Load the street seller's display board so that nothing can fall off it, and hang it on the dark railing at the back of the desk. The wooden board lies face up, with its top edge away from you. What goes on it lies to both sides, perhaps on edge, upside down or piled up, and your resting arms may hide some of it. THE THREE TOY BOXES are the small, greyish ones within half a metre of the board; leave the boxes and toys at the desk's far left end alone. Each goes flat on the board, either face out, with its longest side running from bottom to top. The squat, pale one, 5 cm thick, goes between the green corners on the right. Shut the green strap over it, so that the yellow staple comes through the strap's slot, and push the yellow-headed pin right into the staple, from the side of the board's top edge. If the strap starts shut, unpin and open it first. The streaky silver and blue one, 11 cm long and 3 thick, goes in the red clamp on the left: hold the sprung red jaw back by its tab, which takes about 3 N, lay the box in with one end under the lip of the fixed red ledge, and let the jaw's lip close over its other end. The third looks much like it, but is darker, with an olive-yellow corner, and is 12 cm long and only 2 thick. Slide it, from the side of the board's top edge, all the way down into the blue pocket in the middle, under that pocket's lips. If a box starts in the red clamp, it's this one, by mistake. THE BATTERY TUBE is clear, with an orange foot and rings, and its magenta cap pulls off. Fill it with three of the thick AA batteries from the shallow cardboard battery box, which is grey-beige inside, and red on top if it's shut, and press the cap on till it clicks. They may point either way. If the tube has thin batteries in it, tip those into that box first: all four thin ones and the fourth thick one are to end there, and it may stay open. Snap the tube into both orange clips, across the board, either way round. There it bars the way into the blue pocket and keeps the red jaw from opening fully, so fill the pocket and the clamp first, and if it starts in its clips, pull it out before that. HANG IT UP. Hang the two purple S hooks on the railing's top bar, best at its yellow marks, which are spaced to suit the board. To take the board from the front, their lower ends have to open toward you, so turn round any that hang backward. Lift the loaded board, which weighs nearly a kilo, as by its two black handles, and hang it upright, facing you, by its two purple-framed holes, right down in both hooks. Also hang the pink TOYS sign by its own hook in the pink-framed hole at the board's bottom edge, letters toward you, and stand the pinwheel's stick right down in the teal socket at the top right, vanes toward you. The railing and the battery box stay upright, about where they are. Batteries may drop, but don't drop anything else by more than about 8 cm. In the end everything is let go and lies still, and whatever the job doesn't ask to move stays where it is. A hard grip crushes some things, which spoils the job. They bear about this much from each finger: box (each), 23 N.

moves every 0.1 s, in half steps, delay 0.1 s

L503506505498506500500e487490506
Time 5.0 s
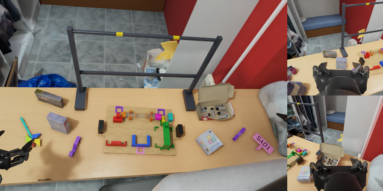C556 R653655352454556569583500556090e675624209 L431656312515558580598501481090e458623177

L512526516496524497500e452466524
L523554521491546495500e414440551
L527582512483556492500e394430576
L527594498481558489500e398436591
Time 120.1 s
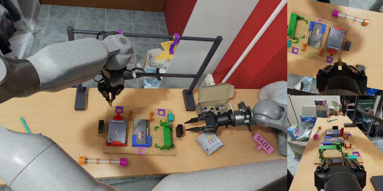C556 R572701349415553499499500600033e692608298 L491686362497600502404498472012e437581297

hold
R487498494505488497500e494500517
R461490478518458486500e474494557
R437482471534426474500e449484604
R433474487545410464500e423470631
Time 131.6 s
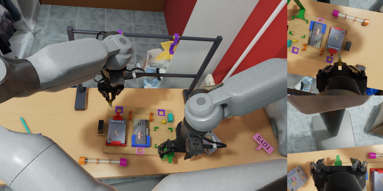C556 R553692309500600491400500499089e631576345 L491686362497600502404498472012e437581297

hold
hold
R511496506e519502495
R544488514e565506483
R580482523e616516462
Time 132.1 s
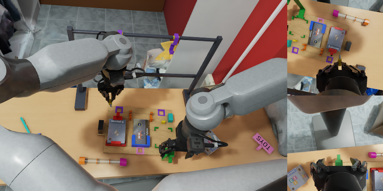C556 R555691310500600491400500498089e635577344 L491686362497600502404498472012e437581297

R600480524e641524445
R593482517e632528438
R561488509e590522450
R524496503e540512477
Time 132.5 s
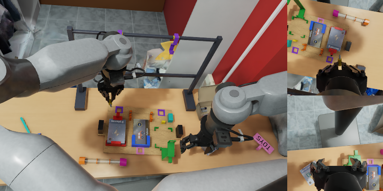C556 R573688314501600491400500498089e656580335 L491686362497600502404498472012e437581297

R506500501
hold
hold
hold
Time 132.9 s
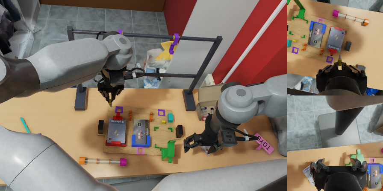C556 R574687314500600491400500499089e661581333 L491686362497600502404498472012e437581297

R499502506502496500500e502498498
R500510528507492505500e507494493
R501518553511486508500e516490484
R510524572515480508500e523486477
R519528581517476508500e528484470
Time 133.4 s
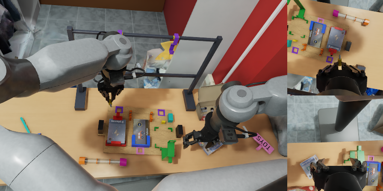C556 R574690322496600497401496489089e663580331 L491686362497600502404498472012e437581297

R536530576513472506500e533484464
R554532564510468501500e536486461
R570534550506470497500e534488460
R582534532501472494500e532490462
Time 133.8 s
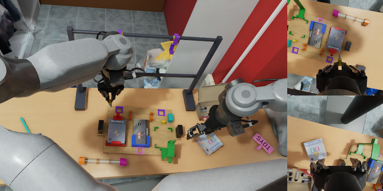C556 R584698336493600505408495461089e669577323 L491686362497600502404498472012e437581297

R586532518497474492500e529492464
R582528507495478489500e524496471
R567522499493484491500e517498478
R543512498495492495500e510500485
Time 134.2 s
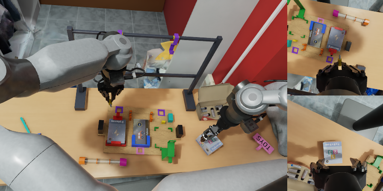C556 R598703338498600501416499446089e674576318 L491686362497600502404498472012e437581297

R518504502e505500493
R504500503
hold
hold
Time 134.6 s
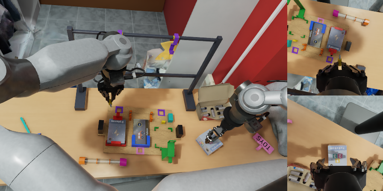C556 R602704337500600499417499444089e675576316 L491686362497600502404498472012e437581297

hold
R498508500
R497518495
R499526494e473484522
R499528494e466478526
R506526499
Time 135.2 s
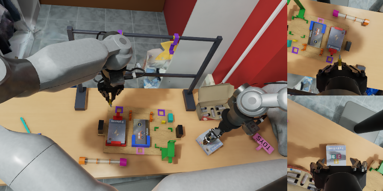C556 R601708337498600500417499445089e673576318 L491686362497600502404498472012e437581297

R504524499
R503518496
R501516496e471482518
R500518498e465478521
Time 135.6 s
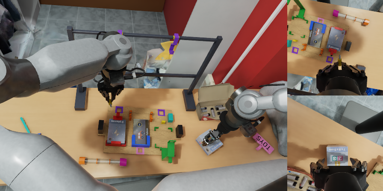C556 R601712337498600499417498445089e669575322 L491686362497600502404498472012e437581297

R508516501
R504508501500500498494
R500504498500500498494
R500502498500500498488
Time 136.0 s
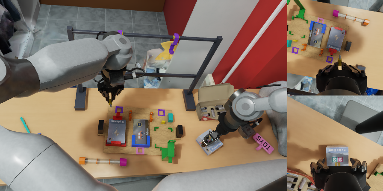C556 R602714337500600500417500445086e666573324 L491686362497600502404498472012e437581297

R498502498500498500488
R498500498500498500488
R499500496498500500488
R498500498498500500488
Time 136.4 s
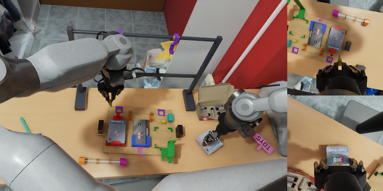C556 R602714337500600500417500444071e666572324 L491686362497600502404498472012e437581297

R500500500500500500488
R500500500500500500494
R500500500500500500494
R500490500500500500494
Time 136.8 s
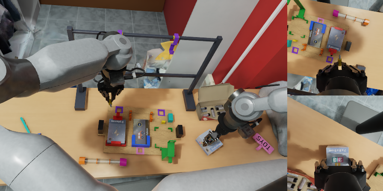C556 R602714337500600500417500444069e665572324 L491686362497600502404498472012e437581297

R500480500500500500504
R500474502e489466488
R499474504e486460488
R503472505
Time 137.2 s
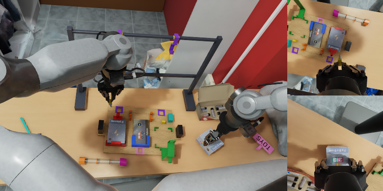C556 R602710337500600499417499445069e665569323 L491686362497600502404498472012e437581297

R502472502
R500482502
R501494504e490482497
Re490486501
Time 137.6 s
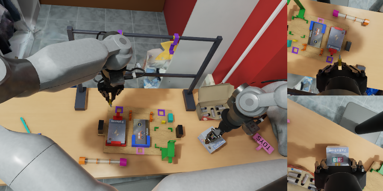C556 R601707337500600499417499444069e664565321 L491686362497600502404498472012e437581297

R504498503
R501498504
hold
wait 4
R485490508502500502500e488490502
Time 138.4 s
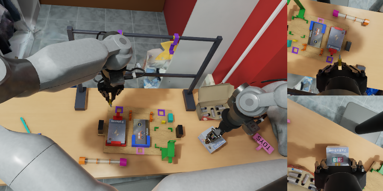C556 R602707337500600500417500444069e661562322 L491686362497600502404498472012e437581297

R444468526505500505500e451466515
R389444541509500507500e405440527
R349430539509496507500e369426528
R334432519509492509500e356428520
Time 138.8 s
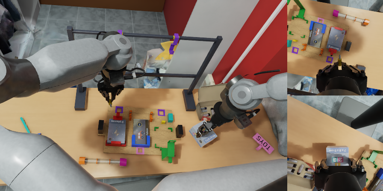C556 R586699341495600502416497446069e651556324 L491686362497600502404498472012e437581297

R349448499507492509500e368442508
R401470486504492503500e409464501
R459488492502494500500e458486500
R490498499
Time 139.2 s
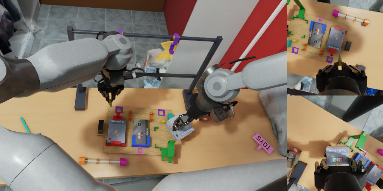C556 R561690341490599505418495443069e630546326 L491686362497600502404498472012e437581297

hold
hold
hold
R489506505500508500500e493506509
R470522514500526502500e481528532
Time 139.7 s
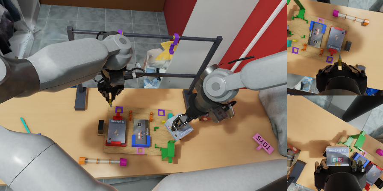C556 R561690342490599505417495444069e628547327 L491686362497600502404498472012e437581297

R451546515497546504500e470556556
R455566504492560499500e462578571
R471572480485562490500e460588571
R485566460482554487500e466582558
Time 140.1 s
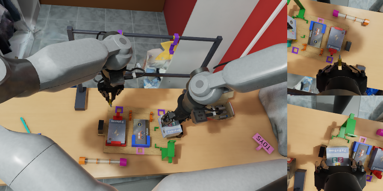C556 R553699346493600507402495478069e623556336 L491686362497600502404498472012e437581297

R491544460485534490500e477558537
R495520477493512495500e490528517
R495506491
R499502496
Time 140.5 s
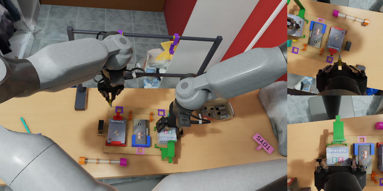C556 R552706341500600501400500499069e619566343 L491686362497600502404498472012e437581297

R499502496
R499500496
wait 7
R500506502
R500510502
R499510504
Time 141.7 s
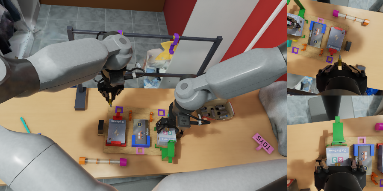C556 R552707340500600500400500499069e619568344 L491686362497600502404498472012e437581297

R499510506e515524510
R499510506e519528511
R498510502
R500510502
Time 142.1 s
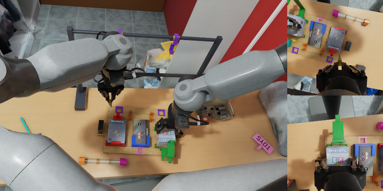C556 R552709340500600500400500499069e620571345 L491686362497600502404498472012e437581297

R499510504
R499506504
R501506504e513518506
R501510504e513522506
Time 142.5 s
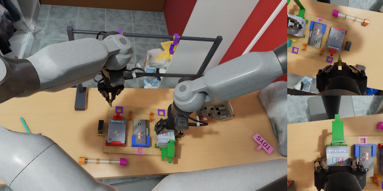C556 R552711341501600501400501499069e620573346 L491686362497600502404498472012e437581297

R498510500
R500510502
R499506504
R499504504
